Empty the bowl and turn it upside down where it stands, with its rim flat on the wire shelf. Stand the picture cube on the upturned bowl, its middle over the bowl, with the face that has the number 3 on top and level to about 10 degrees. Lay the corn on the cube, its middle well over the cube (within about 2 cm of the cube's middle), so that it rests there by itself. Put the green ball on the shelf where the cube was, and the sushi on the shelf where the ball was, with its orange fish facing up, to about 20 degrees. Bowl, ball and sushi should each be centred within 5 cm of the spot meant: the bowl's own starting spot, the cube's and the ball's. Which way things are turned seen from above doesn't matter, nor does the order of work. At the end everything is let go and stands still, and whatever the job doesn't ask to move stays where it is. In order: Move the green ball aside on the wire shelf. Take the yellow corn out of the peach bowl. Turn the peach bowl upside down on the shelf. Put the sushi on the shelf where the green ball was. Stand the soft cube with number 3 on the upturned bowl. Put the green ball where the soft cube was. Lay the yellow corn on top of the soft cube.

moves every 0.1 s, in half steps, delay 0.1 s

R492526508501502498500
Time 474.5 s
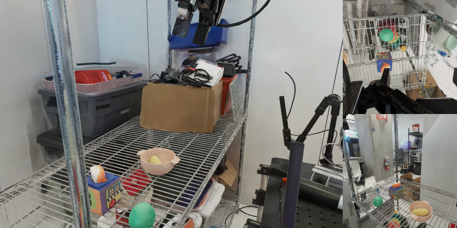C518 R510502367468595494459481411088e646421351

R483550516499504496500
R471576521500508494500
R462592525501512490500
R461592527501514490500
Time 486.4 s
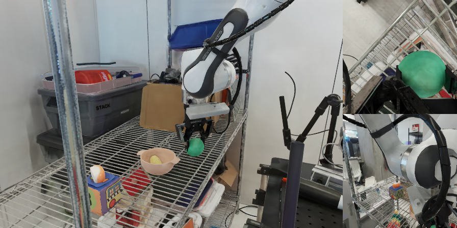C518 R524601467503600502406504466057e586459402

R481534524496498507490
R481530522496498507490
R483526516496498507490
R485522508496498507490
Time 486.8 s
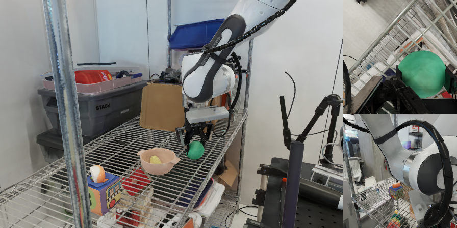C518 R525604469503600502406504467057e586461404

R489522503496496507490
R487518503496496507490
R486514504496496507490
R486510504496498507490
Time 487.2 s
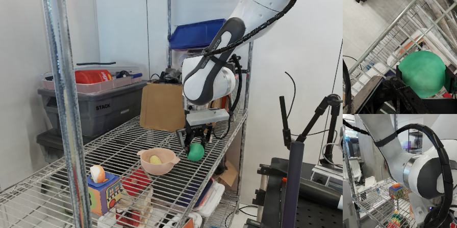C518 R525605469503600502406503467057e585462404

R486508504496498507490
R486508504496498507490
R486508504496496505532
R489508503496496505532
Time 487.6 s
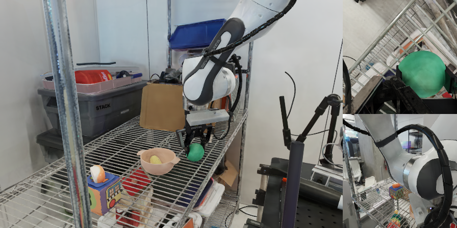C518 R525606469502600501406502466057e585463404

R489508503497498503532
R489506503497498503524
R491504504498500501515
R493502502500500500506
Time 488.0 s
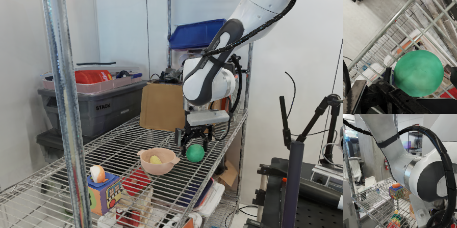C518 R524607469500600500406500465089e585464405

hold
hold
R501498496
R503498497
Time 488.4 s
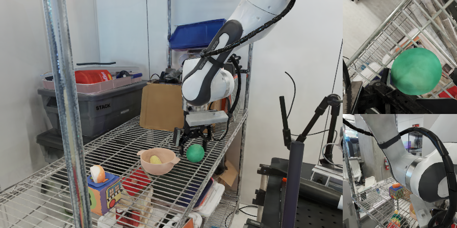C518 R523607469500600500406500465089e585464406

R503498497
R503498497
R503498497
R503498497
R503498497
R505498497
R504498499
R504498501
R506498502
R504496501
R504496501
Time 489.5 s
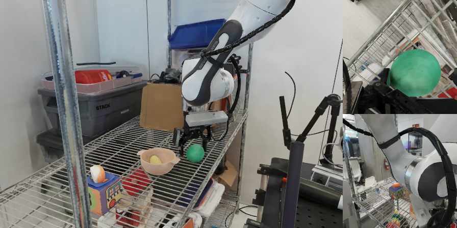C518 R523607469500600500406500465089e585464405

R504498501
hold
hold
hold
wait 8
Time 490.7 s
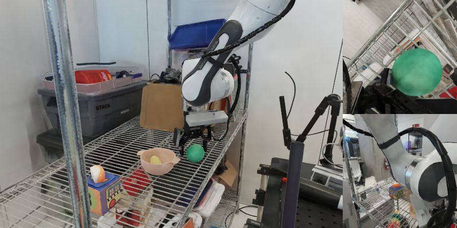C518 R523607469501600500406501465089e585463405

hold
R505478491
R507460483
R500434484
R494416484
R469420479500500500460
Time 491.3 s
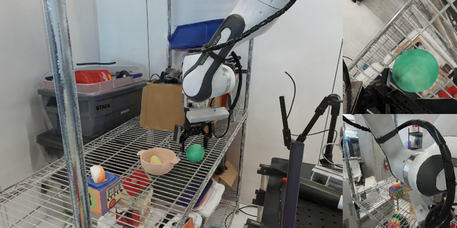C518 R523600468501600500406501466089e586460403

R447432475500500500460
R435450472500500500462
R422476468500500500473
R411496469500500500483
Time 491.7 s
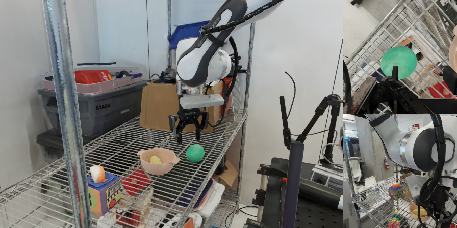C518 R516590463500600500406500466056e587455399

R404510471500500500492
R417520483
R420526488
R425528492
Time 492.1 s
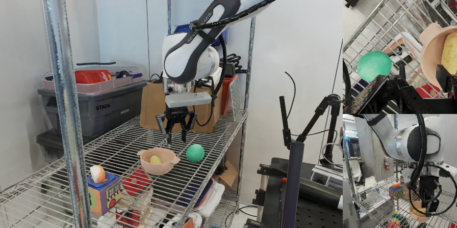C518 R505588456501600500406501466049e583456396

R429526493
R434522492
R441520494
R452520499
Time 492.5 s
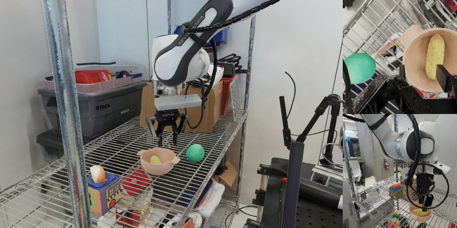C518 R498589453501600500406501466049e580459394

R460520501
R464518502
R465518500
R465516499
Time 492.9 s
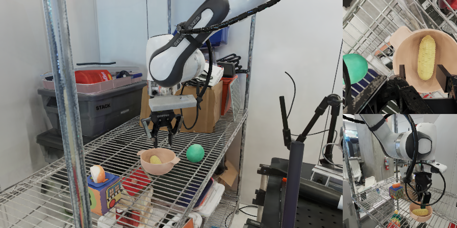C518 R495589452501600500406501466049e579461394

R464516496
R466516497
R471518500
R476518504
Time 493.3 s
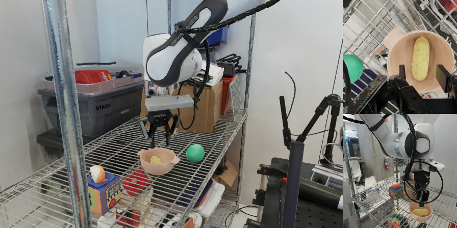C518 R493588450501600500406501466049e578461393

R479520507
R481520509
R481520509
R481520509
R481518507
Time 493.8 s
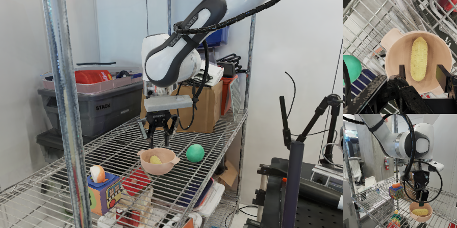C518 R492589450501600500406501466049e577462393

R486512506
R491506504
R494500500
R499496498
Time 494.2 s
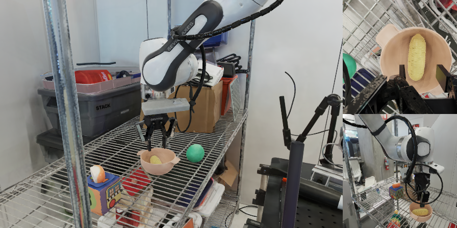C518 R490592451501600500406501466049e576465394

R501494496
R503496497
R503496497
R505496497
R505496497
R505496497
R505496497
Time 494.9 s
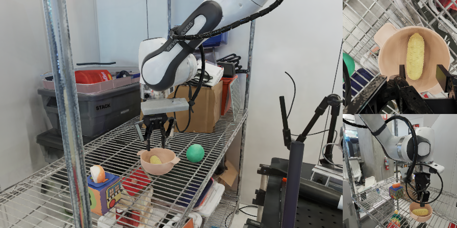C518 R490591451501600500406501466049e576465394

R505496497
R503496497
R503496497
R503496497
R505498497
R505498497
R505500497
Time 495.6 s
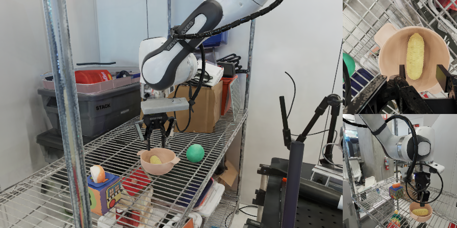C518 R490591451501600500406501466049e576465394

hold
hold
hold
hold
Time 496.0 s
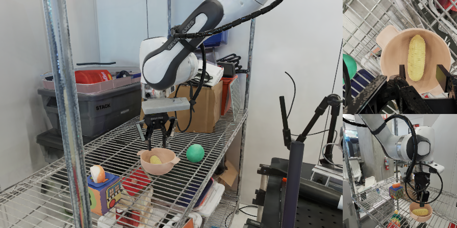C518 R491591451501600500406501466049e576464394

hold
R487512503
R477524502501502502500
R478546506
R478566511501504502500
R479566515
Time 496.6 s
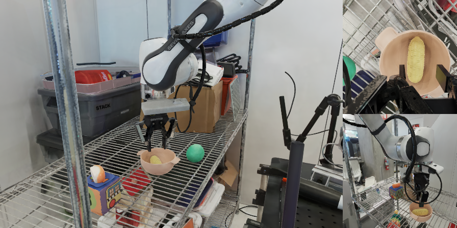C518 R491593450501600499406501466049e576466394

R477568516
R475562516501504502500
R475556516
R475552516
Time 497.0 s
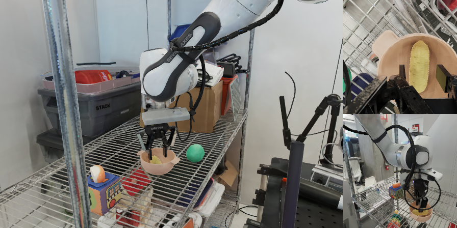C518 R491600450502600499406502467049e574470395

R475542516
R477538514
R482534514
R487532511
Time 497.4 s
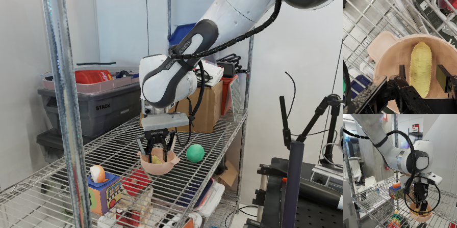C518 R491604450502600499406502467049e573472396

R489534509
R491534510
R490530507
R490524507
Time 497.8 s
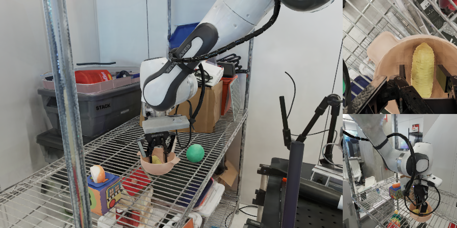C518 R492606450502600499406502467049e573473396

R488520507
R488518507
R488518507501502504460
R488518507501502504460
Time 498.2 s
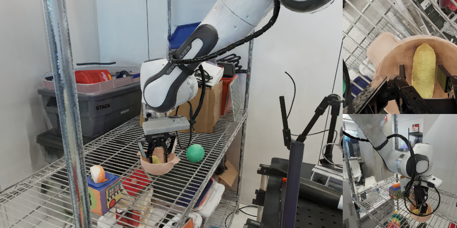C518 R492606450502600499406501467046e573474396

R490516507501502502460
R492512506501502502465
R492508506502500501475
R495508505500500500478
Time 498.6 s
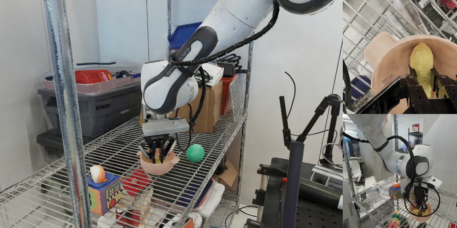C518 R491607450500600500405500468023e573475396

R497508503500500500478
R499508502500500500478
R502508501
R502508501
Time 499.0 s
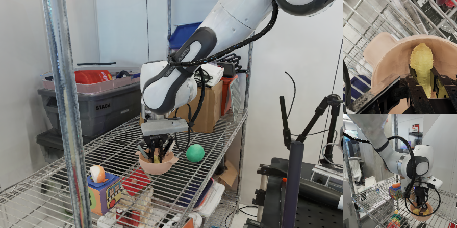C518 R490607451499600500405499469023e573475397

R502508501
R502508501
R502508501
R504508501
R504508501
R504508501
R504508501
R504508501
R504508499
R504508499
R513486497
R520466495
R522438502
R526410509501496498490
R526396532502488499490
R529392552504480499490
R533422569505476497490
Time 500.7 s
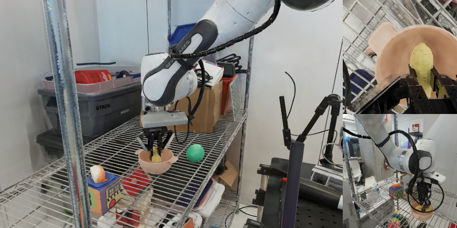C518 R489599456497600502406498467023e574472397

R536454581505472497490
R534482586505472497490
R526494570505476495490
R524506571505474495490
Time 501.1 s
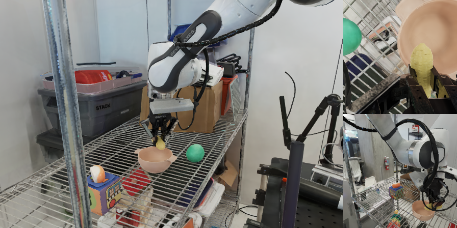C518 R493594469495600504410497458023e577471401

R521512572507472498490
R521514581507470498490
R521522587508468500490
R519528586508470502490
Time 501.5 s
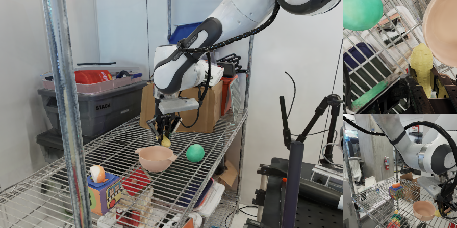C518 R497598480495600506415499448023e579476406

R513530578508472502490
R507522558508476502490
R501522542506480502490
R496518530506482502490
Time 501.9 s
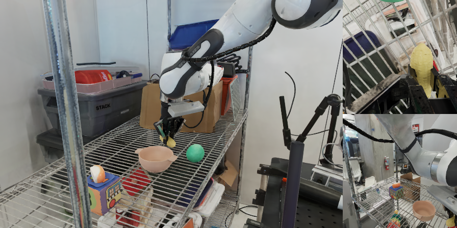C518 R500604490492599508420499440023e580483411

R495518524506484500490
R496514522506486500490
R497510520504488499490
R497506518504488499490
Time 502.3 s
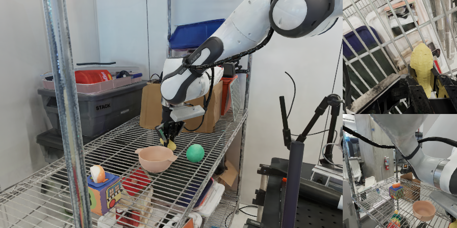C518 R500608492491599509422499437023e581487412

R501502513504490499490
R503500505502490499490
R507506498502492499490
R509506496502492499490
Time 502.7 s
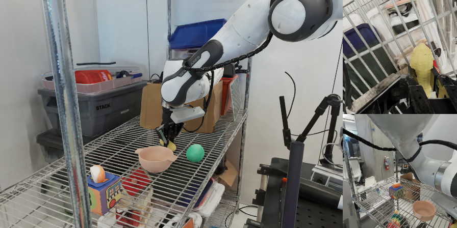C518 R500609493491599510423499436023e581488413

R509506496502492499490
R509506496502492499490
R510506494502492499490
R510506494502492499490
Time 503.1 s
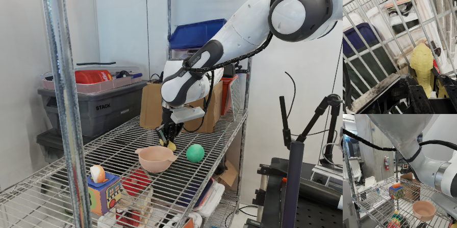C518 R500609493490599510423499436023e581488413

R510506494502492499533
R510506494501492498533
R510506493501492496533
R510502494501492496523
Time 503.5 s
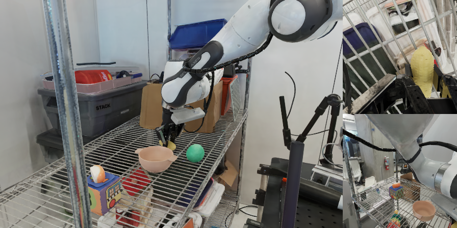C518 R500610493491599510423499436041e581489413

R505492497502494499514
R502486499500496500505
R503486497
R505486497
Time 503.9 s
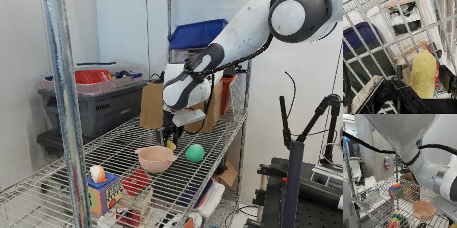C518 R500611493490599510425500434055e581489413

R505488495
R505490495
R505494495
R504498495
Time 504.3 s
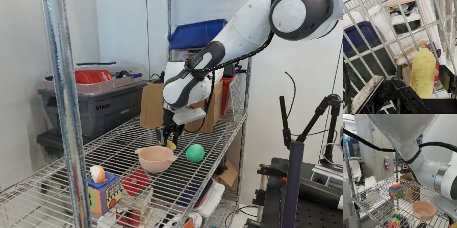C518 R501609493490599510425500433055e581488413

R503502497
hold
hold
hold
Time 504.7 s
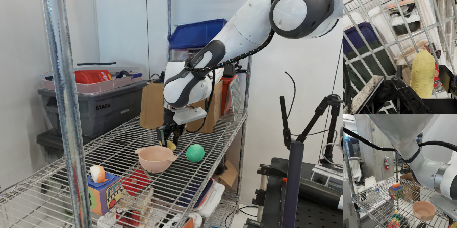C518 R501609492491599510425500433055e582486413

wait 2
R504482495
R508464488
R509440474502496501500
R509422461502492501500
R514414427504482501513
R520414400503476503513
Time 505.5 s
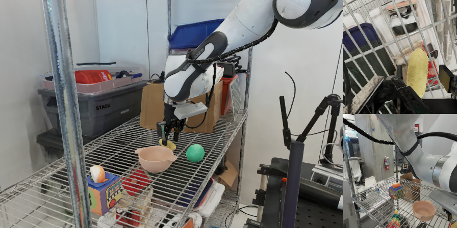C518 R501601489490599509427499431058e583478411

R528430385505474504511
R532444384505476504500
R537454390505476504500
R530468423505484504500
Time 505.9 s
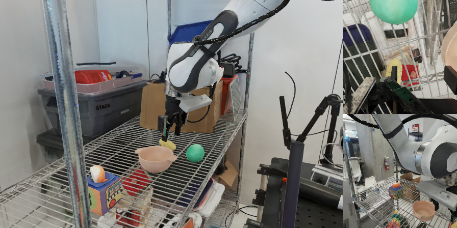C518 R503592473488599508437499422069e586463406

R529472427505484504500
R524474428507482504500
R522472421507480506500
R515476438507486506500
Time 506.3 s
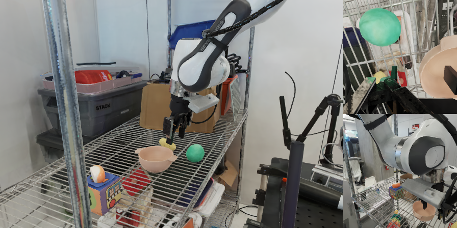C518 R507590461486599507444499417069e590454401

R514476444507488506500
R512478451507488506500
R509480455507488506500
R506482462507490506500
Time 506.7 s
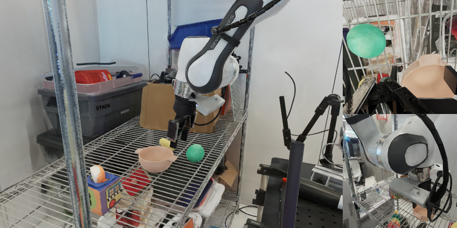C518 R509588451485599507450499413069e592449397

R504482470507492506500
R501482482507494506500
R497486489507494506500
R493488494507496506500
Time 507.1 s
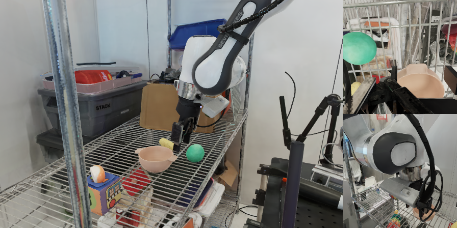C518 R511587445484599507454499411069e593446395

R491492495505496505500
R489494495505496505500
R487494494505496505500
R486492498507496506500
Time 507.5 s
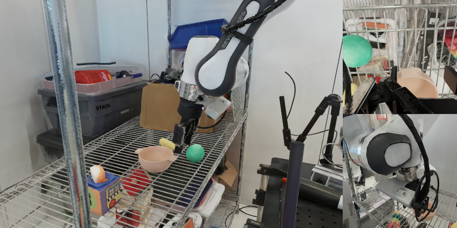C518 R512588442484598506456499410069e594445394

R486490504507498506500
R487488509507500506500
R486488513505500505500
R487488515505500505500
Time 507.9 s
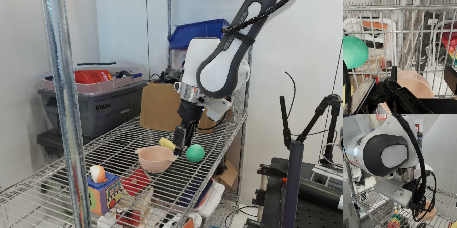C518 R511588441483598507458499409069e594445394

R489490516
R492494512
R495498509
R498502506
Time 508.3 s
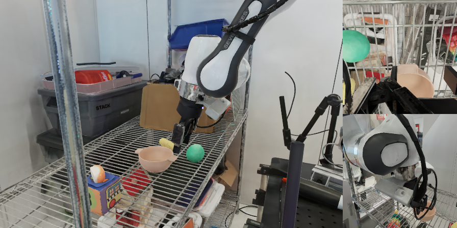C518 R510586442481598509458500409069e594445394

R497502503
R498502501
R496502501
R496502501
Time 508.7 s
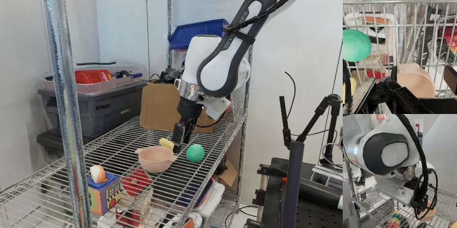C518 R510586442481598509458500409069e594445394

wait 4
R500504500
R500504500
R500504500
R500504500
R500504500
R500504500
hold
hold
hold
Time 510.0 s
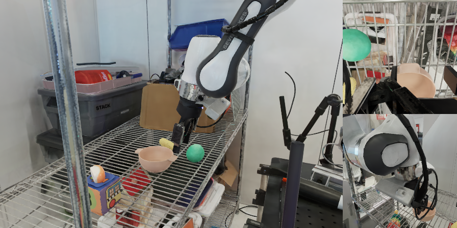C518 R510587442481598509458500409069e593445394

hold
R495502505
R491504510
R488508513
R488508513
R493502517501502498500
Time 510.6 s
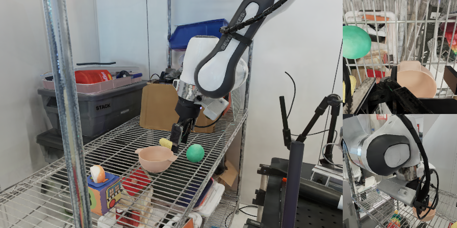C518 R508587444481598509458500409069e593446394

R498496520
R502494515
R502494509
R501498502
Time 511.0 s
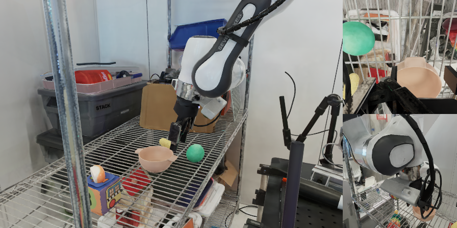C518 R508587446481598510457500410069e592447395

hold
hold
hold
hold
hold
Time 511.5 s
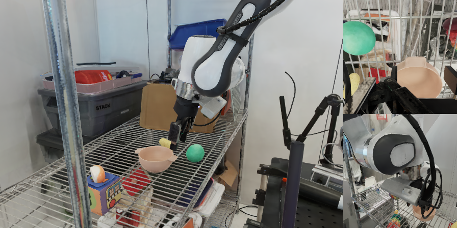C518 R508587446481598509457500410069e592447395

hold
R493508504
R483516508
R483536510
R484548512
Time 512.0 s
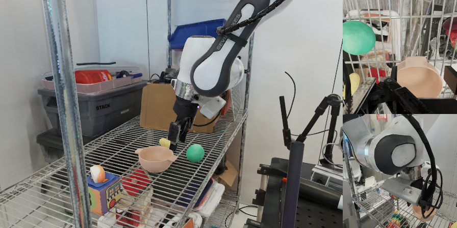C518 R507588447482598509457500410069e591448396

R489546509
R489544509
R487536509
R487532509
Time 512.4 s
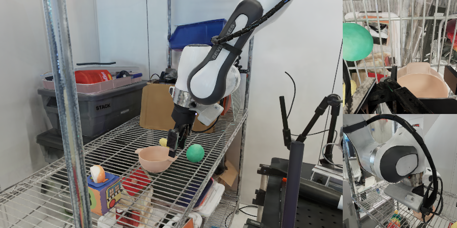C518 R507595447483598508457500410069e589452398

R487528509
R487522509
R493518504
R496516501
